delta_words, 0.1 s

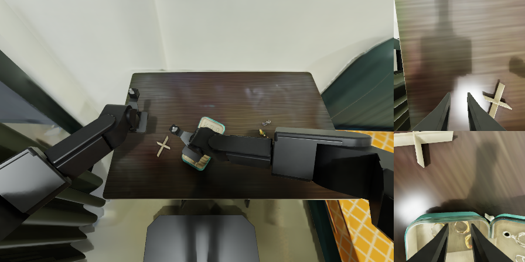R -14 611 276, -19 94 29, 51 -16 84, 29. L -208 549 337, 2 93 37, 100 0 -8, 21. Base. Camera 637, 0 87 50, 100 0 0

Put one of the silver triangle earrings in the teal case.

R right 9 up 13 near 14 tipnear 1 ccw 1 tipleft 1 close 1 L right 0 open 1 B500500500
